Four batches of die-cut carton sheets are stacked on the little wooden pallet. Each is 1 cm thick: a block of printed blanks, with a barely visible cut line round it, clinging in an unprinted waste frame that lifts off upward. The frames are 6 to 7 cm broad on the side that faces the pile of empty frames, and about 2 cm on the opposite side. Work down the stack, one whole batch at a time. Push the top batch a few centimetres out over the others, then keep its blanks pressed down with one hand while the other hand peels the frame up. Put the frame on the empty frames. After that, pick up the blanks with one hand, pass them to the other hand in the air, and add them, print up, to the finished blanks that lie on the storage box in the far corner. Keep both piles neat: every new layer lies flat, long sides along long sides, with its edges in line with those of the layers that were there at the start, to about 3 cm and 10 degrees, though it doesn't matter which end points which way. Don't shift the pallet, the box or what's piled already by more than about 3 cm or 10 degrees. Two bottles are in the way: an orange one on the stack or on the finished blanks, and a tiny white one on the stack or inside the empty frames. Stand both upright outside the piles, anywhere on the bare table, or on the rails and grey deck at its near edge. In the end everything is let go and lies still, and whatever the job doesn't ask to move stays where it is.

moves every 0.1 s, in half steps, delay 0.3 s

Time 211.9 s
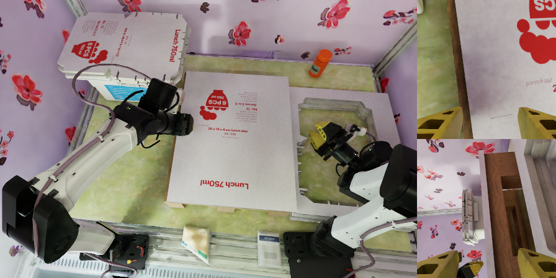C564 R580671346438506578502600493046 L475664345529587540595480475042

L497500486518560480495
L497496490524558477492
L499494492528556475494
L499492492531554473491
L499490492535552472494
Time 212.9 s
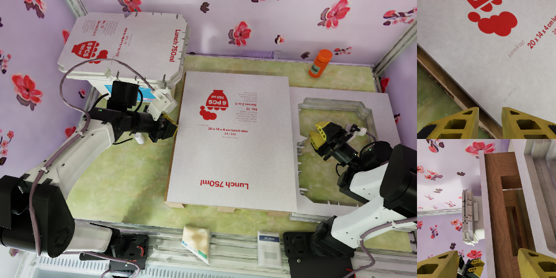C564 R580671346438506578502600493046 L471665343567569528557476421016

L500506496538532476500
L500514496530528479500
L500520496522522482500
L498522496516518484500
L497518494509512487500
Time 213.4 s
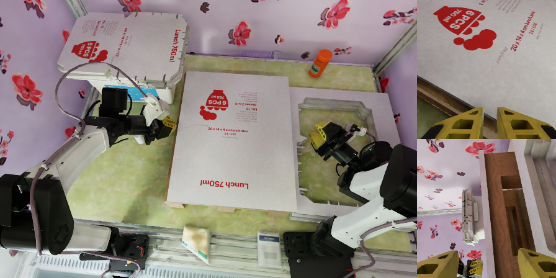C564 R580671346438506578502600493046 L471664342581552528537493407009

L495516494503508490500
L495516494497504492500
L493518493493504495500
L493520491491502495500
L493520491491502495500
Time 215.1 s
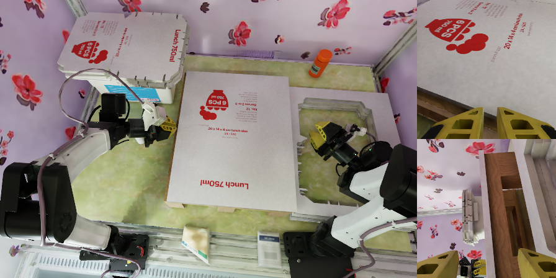C564 R580671346438506578502600493046 L471667342587542525528499404009

L501522510
L512516503
L524510497
L535502488500508496500
L550496479497518488500
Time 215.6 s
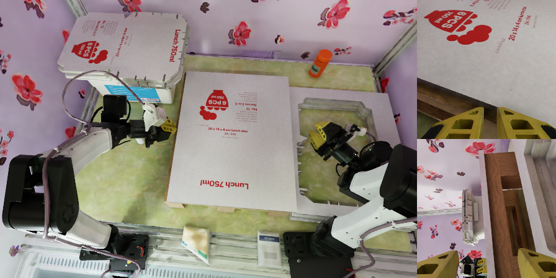C564 R580671346438506578502600493046 L470670343587542524528498404009

L567490471496526484500
L584484461498534480500
L600484459498532482500
L614482456499530486500
L622482453499528488500
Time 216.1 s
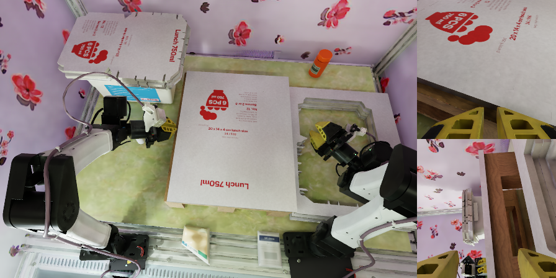C564 R580671346438506578502600493046 L471671343588540525527499404009

L618482453499526490500
L589482462497522490500
L567482469497518490500
L532486482498508496500
L515488490500502500500
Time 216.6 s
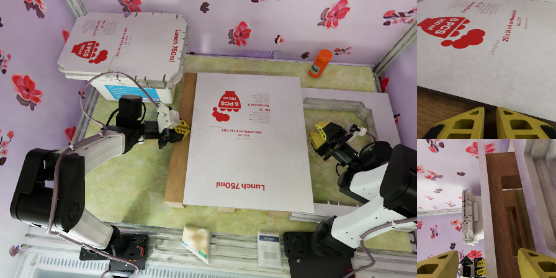C564 R580671346438506578502600493046 L482670341591537519520499402008

L504490496500498502500
L504490496
L494490501498496504500
L486492503499492506500
L483492506499490508500
L481492508499490508500
L477490510501488510500
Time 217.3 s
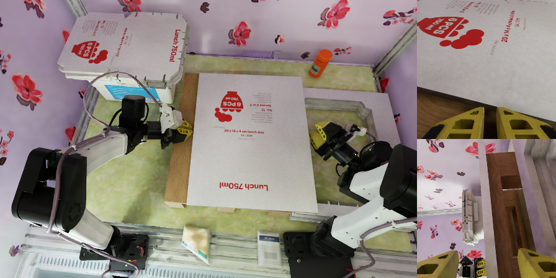C564 R580671346438506578502600493046 L483670341591537518520498402008

L473490515501486510500
L474492517501486512500
L476492517501486512500
L479492514503488510500
L481490514503488510500
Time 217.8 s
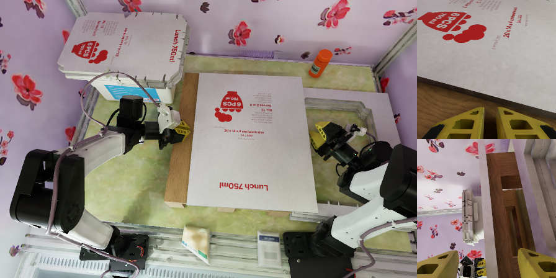C564 R580671346438506578502600493046 L481671341590539519522496403008

L483490514501488508500
L485490514501490508500
L487490511501490508500
L487490511501490508500
L489490511503492506500
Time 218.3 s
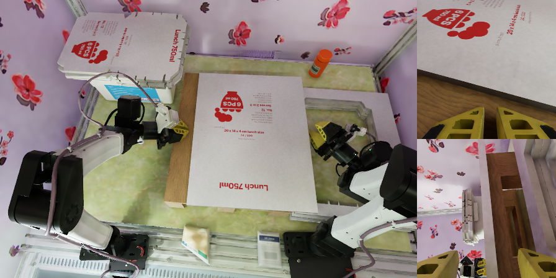C564 R580671346438506578502600493046 L480671341589540520524497403008

L495490509502496504500
L501490506
L505490506
L505490506
L505490506
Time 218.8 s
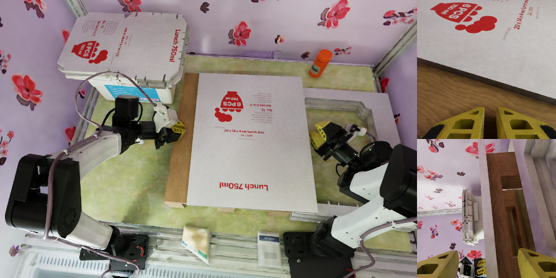C564 R580671346438506578502600493046 L478671342587544524528497404008

L504492504
L504494500
L504496498
L504498498
L504498498
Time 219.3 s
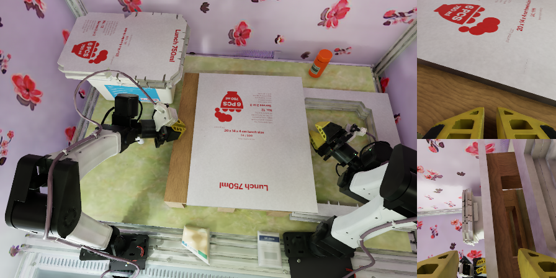C564 R580671346438506578502600493046 L478670343586544525529498404008

L504498498
L504498498
L504498500
L502498500
R496500500 L504468500512500497500
R490500497500496500500 L504436500522500496500
R487500495 L506412501532500495500
R483500494500494500500 L532424499520492502500
R477502492500492500500 L560450496505484510500
R479500492500494500500 L558478500493482513500
R479500492500494500500 L559492508488474517510
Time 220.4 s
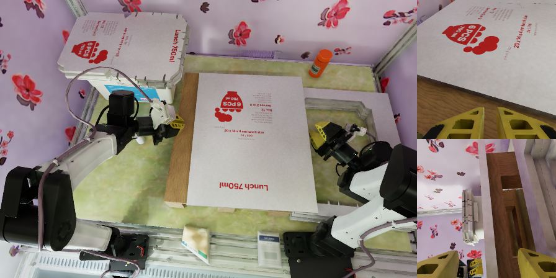C564 R579671346438506578502600493046 L478661342587540529528507404008

R481500492500494500500 L558502514482466520510
R481498492500494500500 L560510512478462522505
R481498492502492500500 L567514505474462525506
R479498490502492500500 L561520510473458527506
R479498490502492500500 L556528514473456527500
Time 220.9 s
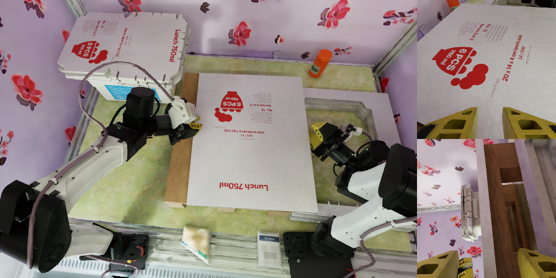C564 R576672346436507576502600492046 L493655339583545532531510406018

R477498490502492500500 L558544514469456529505
R479496490502492500500 L558556512467454534505
R481496490502492500500 L553552510469456533500
R483494492504494498500 L555548508471456533506
R483494492504494498500 L553548506471456533506
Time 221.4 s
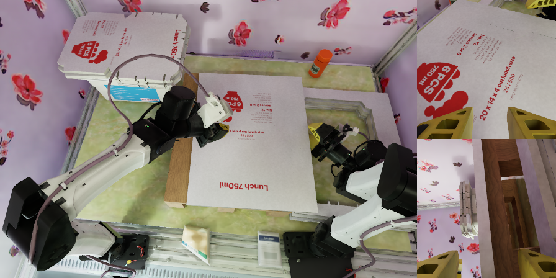C564 R574672345434507574501600492046 L511651337573557538543505410027

R481494492504496498500 L551550507473458533500
R483494494 L551554503474458535506
R483492494 L550558499472458537506
R488490497506498497500 L534556500478462535500
R488488497506500497500 L512576501481468530500
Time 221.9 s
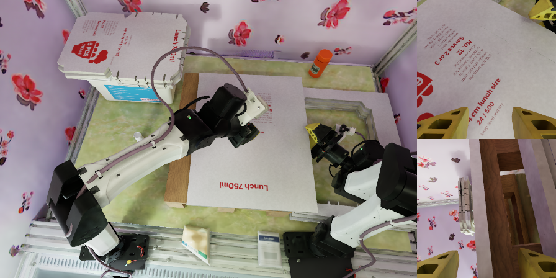C564 R571673345432508573501600491046 L529651336559571539556499417035

R488488499508500497500 L490592501485472528500
R490488499508500497500 L483600508490478523500
R492486501508500497500 L487600509494484519500
R496488500506502499460 L491600507497488514500
R496490500504502500460 L493604509499490512500
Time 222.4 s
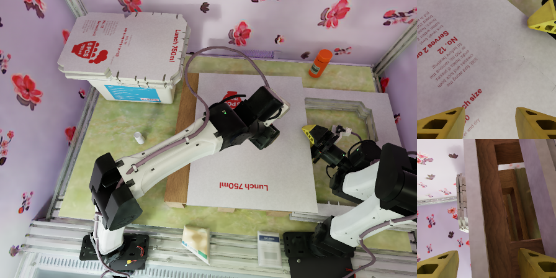C564 R569673344431508572501600490046 L538655334546580537566497425039

R498490498504502500476 L499592512501490510500
R498500498496500502491 L504574516505490508500
R498500498498500502491 L506558515505490506500
R498498498498500502491 L501554514505490506500
R498496498 L499552512503490508500
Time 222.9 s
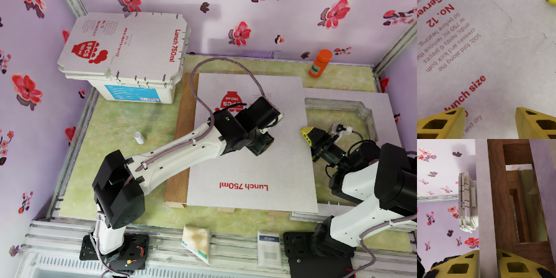C564 R569672344431506572503600494009 L536665333542584535568497427039

R498492498 L497552512503490508500
R498482498500500504491 L497550510503492508500
R498472500 L497550510503492510500
R498460502504500504491 L497546508501492510500
R500450502507500505491 L499532506501494506500
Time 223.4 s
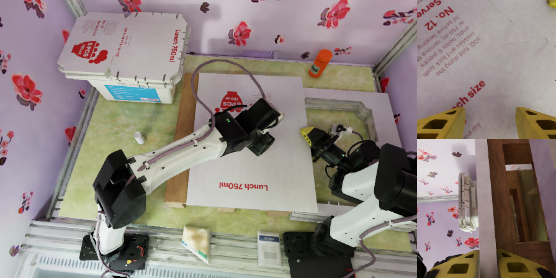C564 R568672344431507572503600494009 L537666334542583537569497427039

R500442502509498507491 L496526504499496506500
R500436504509498507491 L492528501497498506500
R500440504509498507491 L490530497495500509500
R502444504507498507491 L489518495495500507500
R503450506505498510491 L489518495495500507500
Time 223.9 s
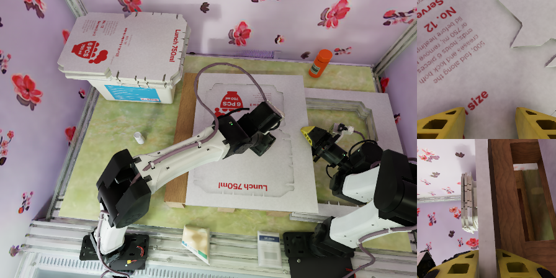C564 R568668344432506573503600495009 L538669336541582541571500430039

R503448506505498510491 L489518495495502507500
R503444506505498510491 L489518495495502507500
R503440506505498510491 L491518493494502505500
R503444506505496512491 L491518493494502505500
R505446506505496512491 L491512491494502505500
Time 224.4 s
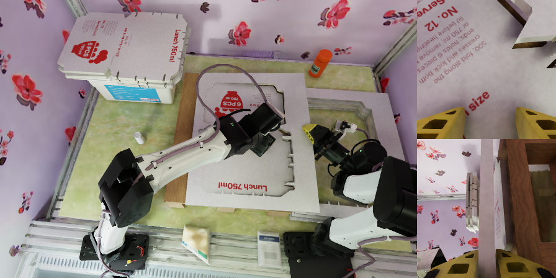C564 R568665343432504573504600499009 L538670336540582541571500430039

R505452508503496512491 L493506491494502505500
R505454508509498505491 L493506491494502505500
R505456508514498499491 L493506491494502505500
R505456508516496496491 L493506493494502505500
R505458508518496496491 L493506491494502505500
